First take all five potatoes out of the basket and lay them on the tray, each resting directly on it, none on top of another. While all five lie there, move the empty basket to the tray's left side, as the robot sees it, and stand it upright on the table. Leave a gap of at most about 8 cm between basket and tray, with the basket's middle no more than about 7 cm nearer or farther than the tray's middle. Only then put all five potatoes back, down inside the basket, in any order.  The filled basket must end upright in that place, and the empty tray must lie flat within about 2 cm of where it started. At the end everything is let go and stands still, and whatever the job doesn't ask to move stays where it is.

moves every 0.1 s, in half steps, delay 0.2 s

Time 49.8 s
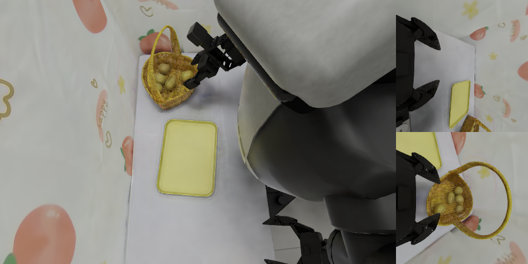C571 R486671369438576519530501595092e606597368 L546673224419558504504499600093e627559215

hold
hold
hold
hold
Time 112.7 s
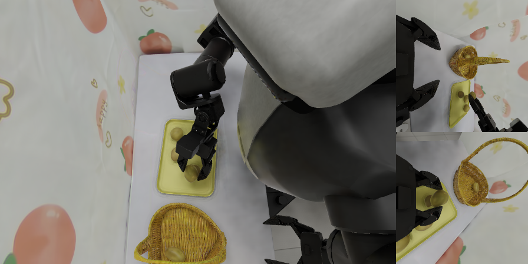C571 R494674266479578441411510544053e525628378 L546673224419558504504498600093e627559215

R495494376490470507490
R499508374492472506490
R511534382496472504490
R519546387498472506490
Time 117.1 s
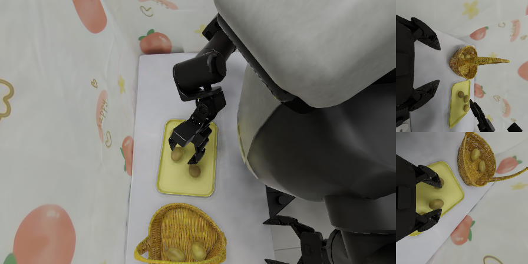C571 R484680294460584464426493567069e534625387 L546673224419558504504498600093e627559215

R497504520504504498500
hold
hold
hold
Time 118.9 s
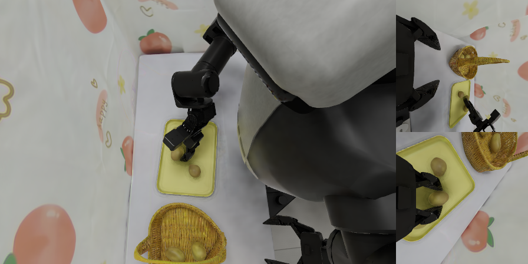C571 R478698295461587469430494571049e533626386 L546673224419558504504498600093e627559215

R494498500
R496498500
hold
hold
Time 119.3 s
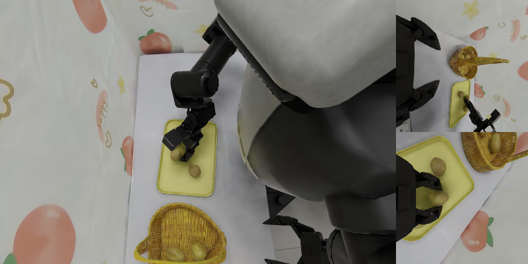C571 R478697295461587469430493571049e532626385 L546673224419558504504498600093e627559215

hold
R503482476496496502490
R509462450492490502490
R517444419486482499490
R518436405484478499490
R516432393480476499490
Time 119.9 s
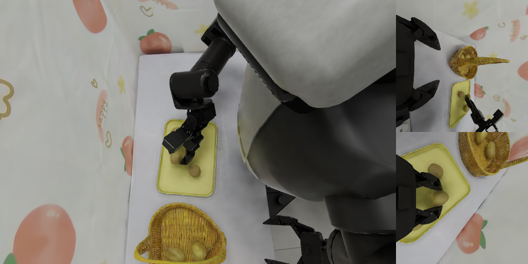C571 R479691287463585463425496566049e530627382 L546673224419558504504498600093e627559215

R518432389480476499490
R519434387480474497490
R521438385478472495490
R521454385482472491490
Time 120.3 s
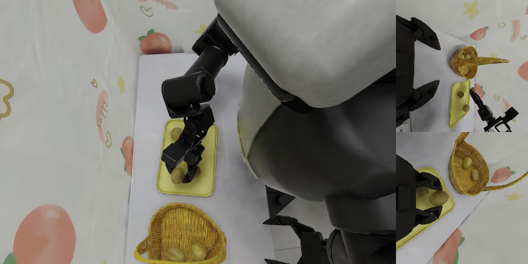C571 R483678265472580446415506553049e522629372 L546673224419558504504498600093e627559215

R525468383485470489490
R535502384495468484490e423482417
R538534392505468482490
R545562414511472483490
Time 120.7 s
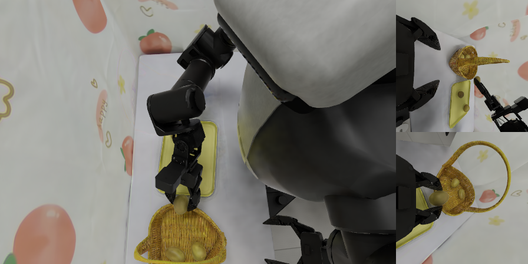C571 R489673239495576435407520530049e509628356 L546673224419558504504498600093e627559215

R544578434515476487490
R540584458515480491490
R534572468512484495490e475478448
R521562485508490496490e484484467
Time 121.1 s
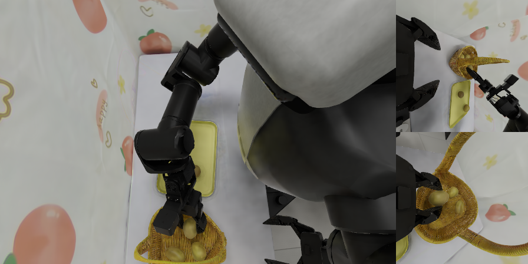C571 R496685227511579440405527518049e501624343 L546673224419558504504498600093e627559215

R515550491504494498490
R506530498
R508510498
R504500498
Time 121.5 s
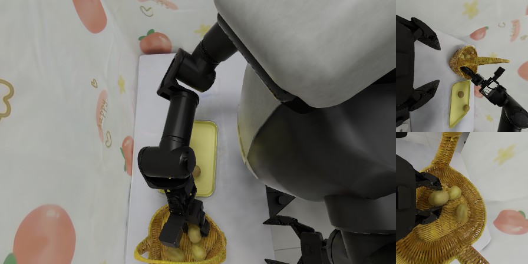C571 R499695224514582444405527515049e498622337 L546673224419558504504498600093e627559215

R504500498
R504500500
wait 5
R500502500502500500514
R500502500502500500512
R500500498500500500510
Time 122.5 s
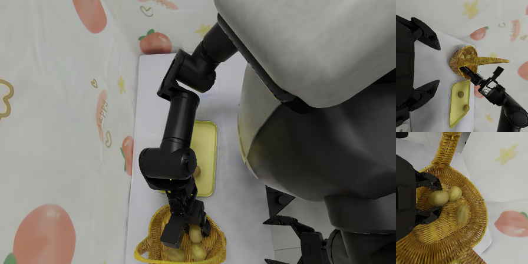C571 R499695224515582444405527515053e498622336 L546673224419558504504498600093e627559215

hold
hold
hold
hold
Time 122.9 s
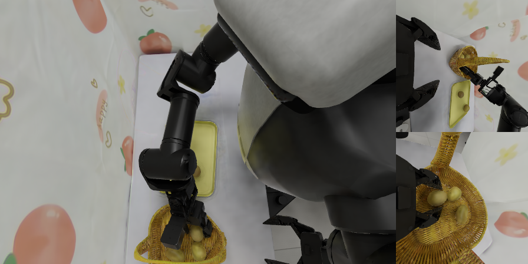C571 R499694225514582444405527516060e500624338 L546673224419558504504498600093e627559215

R491474510498508504500
R483446515494516508500
R471426520489526513500
R464428528489534517500
R459436550493538516500
R456444570497540514500e547524557
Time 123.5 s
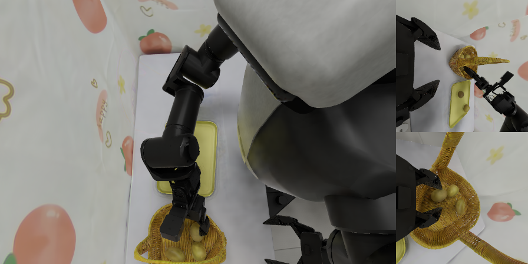C571 R492682230493580440407517533060e505627346 L546673224419558504504498600093e627559215

R451458591501538512507e540514564
R456472606505534510507
R463488616508532506508
R473496619510530505505
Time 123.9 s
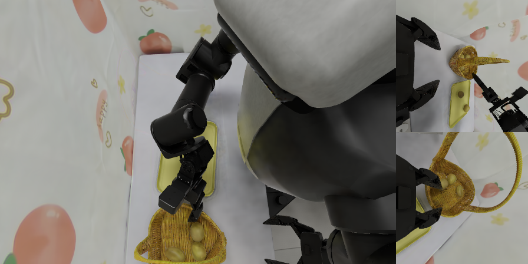C571 R483674247472579446416508554064e514631357 L546673224419558504504498600093e627559215

R479506623512528503500
R487510621510526501500e543488581
R493516626510526501500e545480585
R497520626512524501500
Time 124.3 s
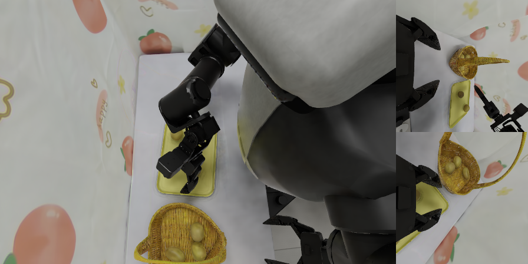C571 R478675271461582458429502570068e524630371 L546673224419558504504498600093e627559215

R505522624512526499500
R509522627512528497500
R519520621512530493500
R521516613512532493500e568476540
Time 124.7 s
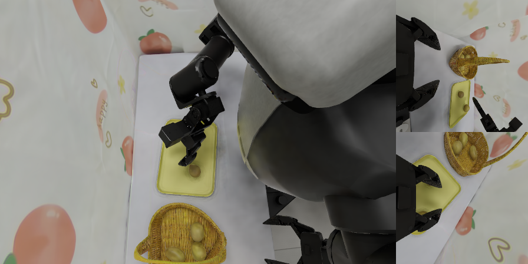C571 R478679296454585473443495582068e534626385 L546673224419558504504498600093e627559215

R527508594512534493500e569488520
R531504580511536491500
R522500541504522494500
R509500513500506498500
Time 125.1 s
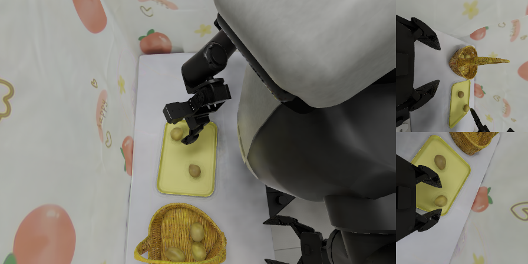C571 R482681316455589492464490593068e544622392 L546673224419558504504498600093e627559215

hold
hold
hold
hold
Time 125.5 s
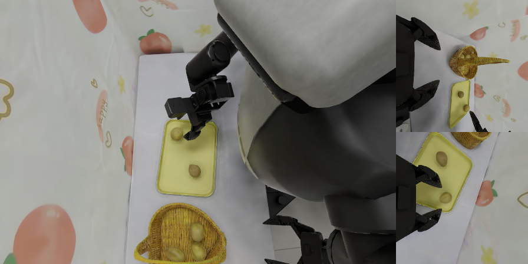C571 R483681317455589493466490594068e547622392 L546673224419558504504498600093e627559215

R488528501500504500500
R476556499
R478570497500506498500
R478568495498506498500
R482556493
R484544495
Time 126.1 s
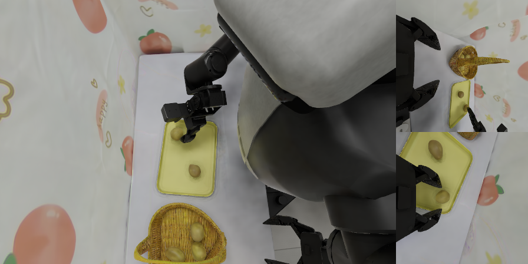C571 R478694317455589494470491595068e546623390 L546673224419558504504498600093e627559215

R490520495500500500464e501510484
R496502498500500500464e505506490
R500494496498502500470
R500498498500500500481
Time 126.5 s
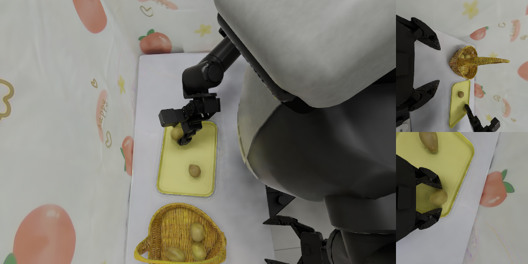C571 R476698317455589494470491595052e546625388 L546673224419558504504498600093e627559215

R500500498500500500481
R500500498500500500481
hold
R500486470498494502490
R499474444498486504490
R499458410494476506490
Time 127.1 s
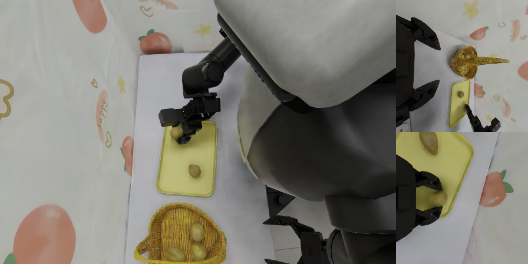C571 R477697315455589494469491595052e545626386 L546673224419558504504498600093e627559215

R496452394492472506490
R495444380490468507490
R495442374490466507490
R497442372488466507490e450524429
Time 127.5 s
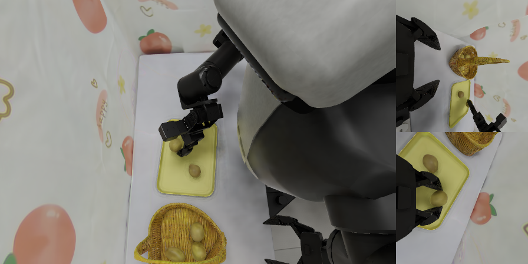C571 R477687293455587479449494586052e538630377 L546673224419558504504498600093e627559215

R495442374488468507490e444516431
R497446374486466507490
R499448372486464507490
R501460372488462505490
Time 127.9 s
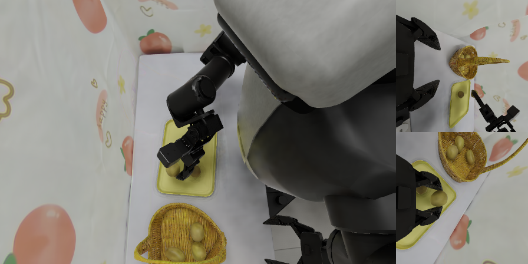C571 R477676267458582461430499572052e525633364 L546673224419558504504498600093e627559215

R504470368486460501490e403476446
R505496372490456497490e391462450
R505520378496452498490
R502552394500454496490
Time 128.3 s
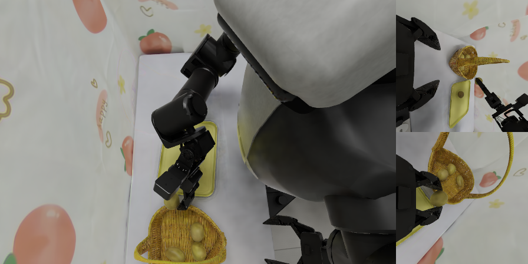C571 R479672243471578444414505551052e511629354 L546673224419558504504498600093e627559215

R501572408502456496490
R498584438506464498490
R497580456506472498490
R495566476504484498490
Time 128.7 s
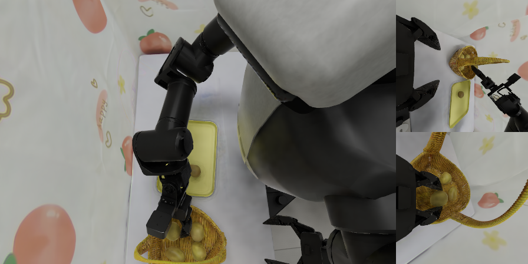C571 R480684224493578438403509523052e496621343 L546673224419558504504498600093e627559215

R495554486504492500490
R500530494
R502510498
hold
